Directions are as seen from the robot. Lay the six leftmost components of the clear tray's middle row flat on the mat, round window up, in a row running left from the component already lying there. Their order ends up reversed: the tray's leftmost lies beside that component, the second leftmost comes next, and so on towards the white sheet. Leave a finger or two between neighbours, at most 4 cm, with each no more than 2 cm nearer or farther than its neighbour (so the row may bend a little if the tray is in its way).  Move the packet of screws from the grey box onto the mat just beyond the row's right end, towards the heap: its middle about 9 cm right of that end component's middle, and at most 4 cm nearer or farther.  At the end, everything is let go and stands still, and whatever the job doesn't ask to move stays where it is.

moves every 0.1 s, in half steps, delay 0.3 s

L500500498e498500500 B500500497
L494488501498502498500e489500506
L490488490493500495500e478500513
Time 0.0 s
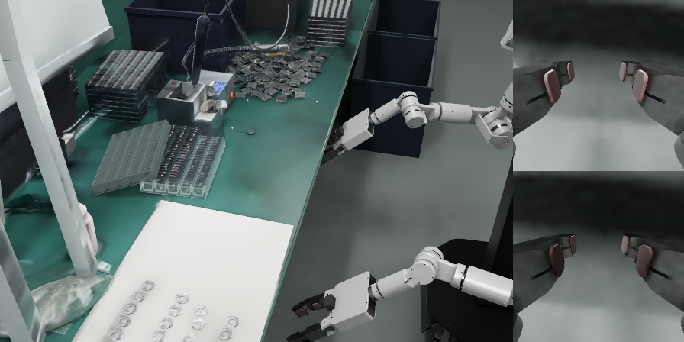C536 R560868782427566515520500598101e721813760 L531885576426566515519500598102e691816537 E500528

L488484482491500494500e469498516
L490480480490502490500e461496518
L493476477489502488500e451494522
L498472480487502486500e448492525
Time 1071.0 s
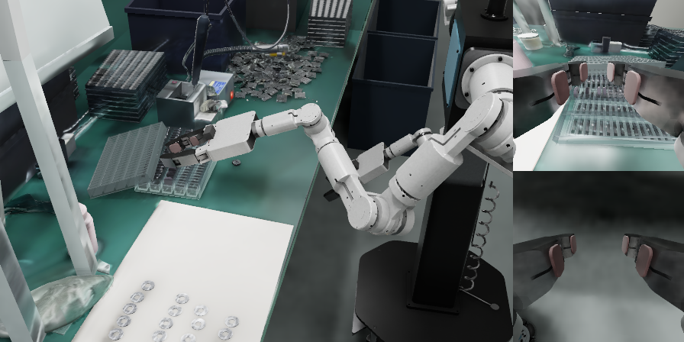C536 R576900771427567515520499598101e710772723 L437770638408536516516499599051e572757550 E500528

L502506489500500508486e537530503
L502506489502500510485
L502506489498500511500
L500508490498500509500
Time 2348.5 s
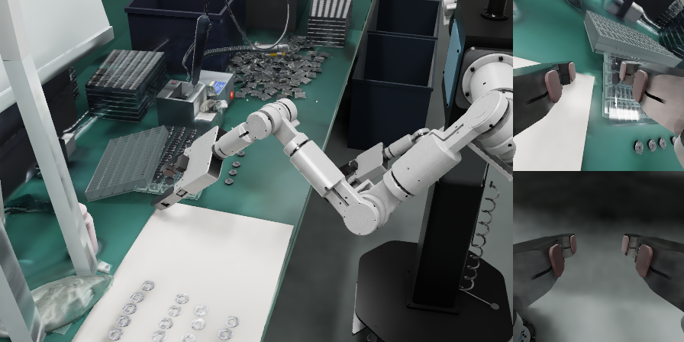C536 R575900770427567515519499598101e709772723 L434782614438570536518467593102e565748542 E500528

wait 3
L498500498
L496500499
hold
L498500500
hold
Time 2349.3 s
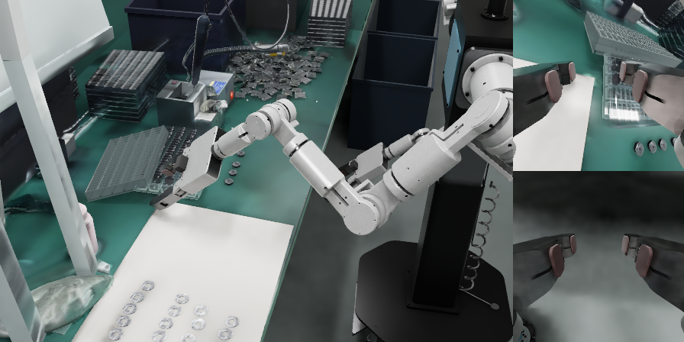C536 R575900770427567515519499598101e709772723 L433782614438569536518467593102e565747542 E500528

hold
hold
hold
L498500500
L496500501
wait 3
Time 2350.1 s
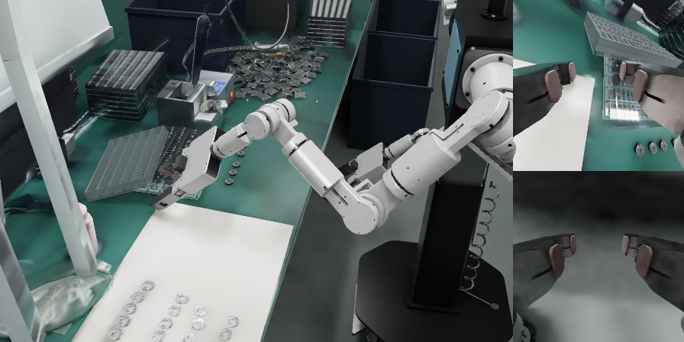C536 R575900770427567515519499598101e709772723 L433782614438570536518467593102e564747543 E500528

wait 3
L498500500
L498500502
hold
L498500500
hold
hold
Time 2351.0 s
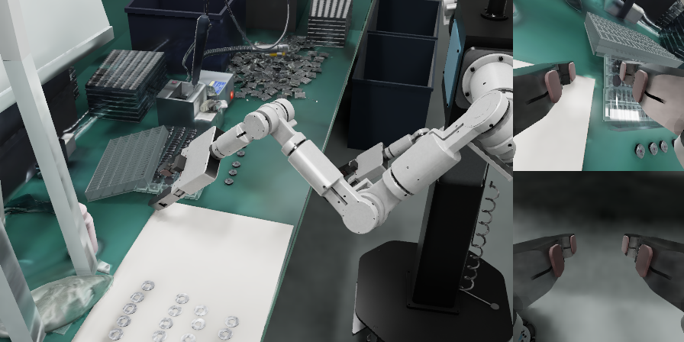C536 R575900770427567515519499598101e709772723 L432782614438570536517467593102e564747543 E500528

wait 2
L500494500490498510500
L502490500479496518500
L500500500500500500500
L500500500500500500500 B500500500
L488490480490494510500
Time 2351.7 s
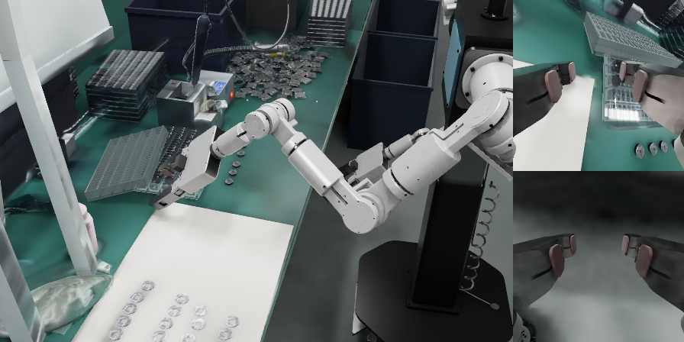C536 R575900770427567515519499598101e709772723 L430780611433568528516476596102e564747543 E500528

L503498504
hold
hold
hold
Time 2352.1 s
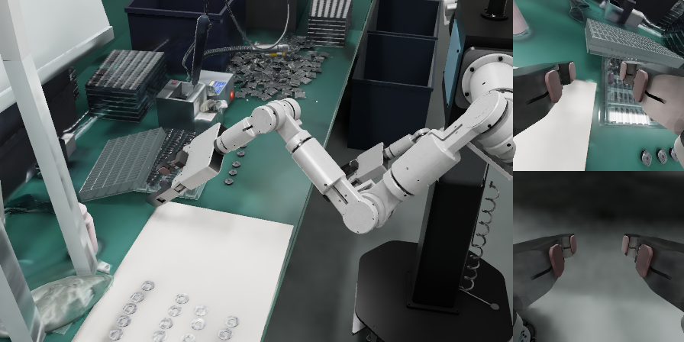C536 R576900770427567515520499598101e709772723 L431780615433568530518475595102e565748544 E500528

L500500502498500502500
L503500504495500505500
L505502505495500505500
L505500505495500505500
L505500505495500505500
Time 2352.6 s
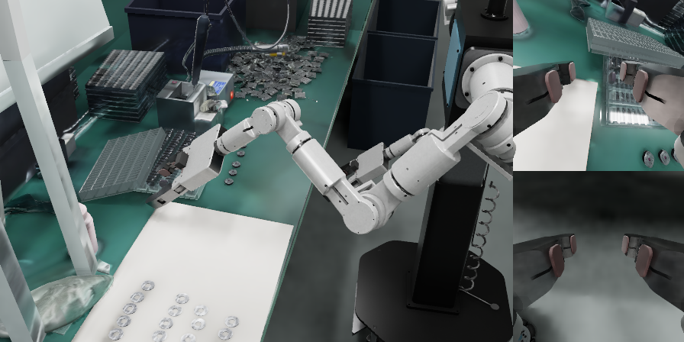C536 R576900770427567515520499598101e710772723 L431781613432568528518478596102e565749545 E500528

L503500506495500505500
L503502506495500505500
L505500505495498507500
L505500505497498507500
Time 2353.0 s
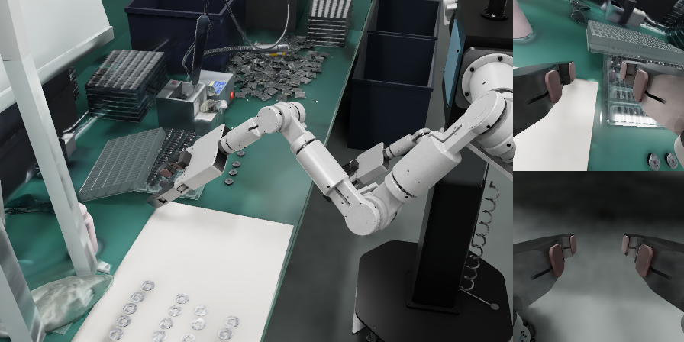C536 R576900770427567515520499598101e710772723 L432781614429566525518483597102e567751545 E500528

L503502506
L498504502
hold
hold
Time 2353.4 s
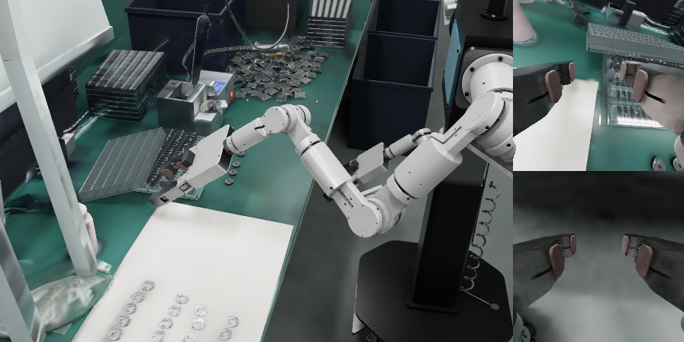C536 R576900770427567515520499598101e710772723 L432781614427564523518485597102e569753546 E500528

hold
hold
hold
L500500500
hold
L498502500
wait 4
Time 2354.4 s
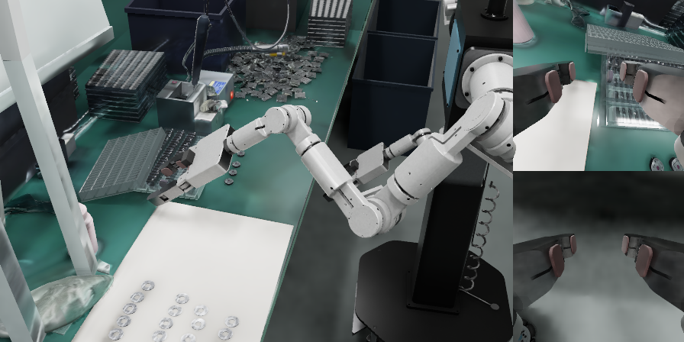C536 R576900770427567515520499598101e710772723 L432780615427564524518484597102e569753546 E500528

L502498498
L504494497
L502490500
L502488500
L500486500
L500484500
L498486500493502495500
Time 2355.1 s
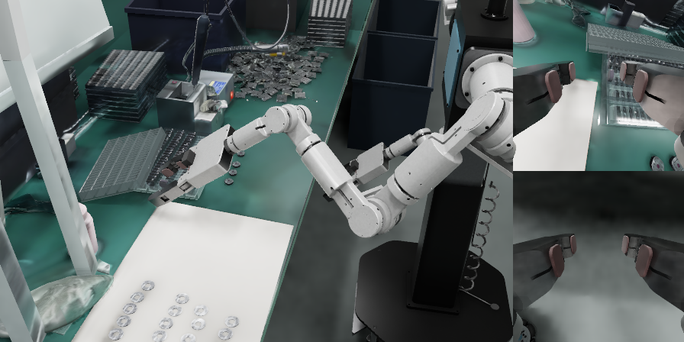C536 R576900770427567515520499598101e709772723 L433779614427564523518485597102e568752546 E500528

L496488503486502491500
L494484503484502491500
L495486505484502491500
L494490503488502488500
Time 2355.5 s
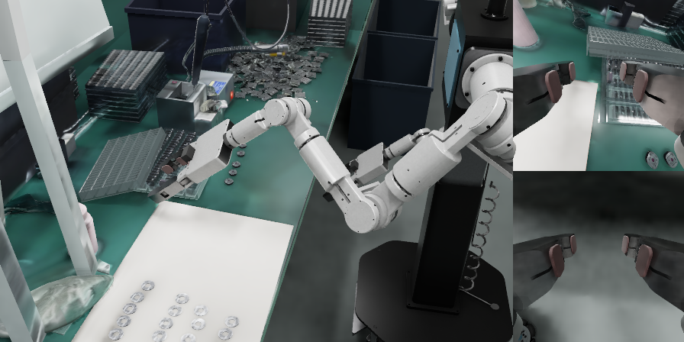C536 R575900770427567515519499598101e709772723 L433776614429568520517489598102e564747548 E500528

L497492505491502487500
L496496503497500493500
L496500501
L498504498500500498500
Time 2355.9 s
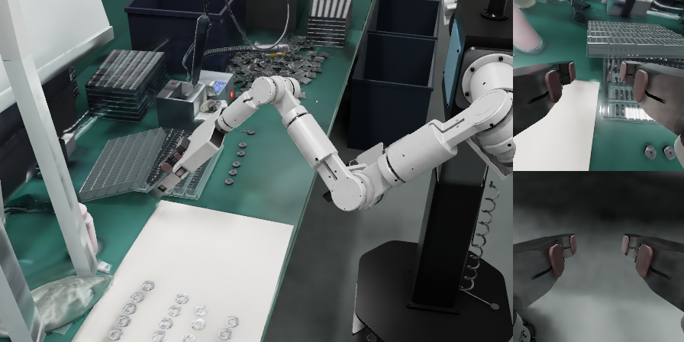C536 R575900770427567515519499598101e709772723 L432775615436575515519497598102e558737553 E500528

hold
hold
hold
hold
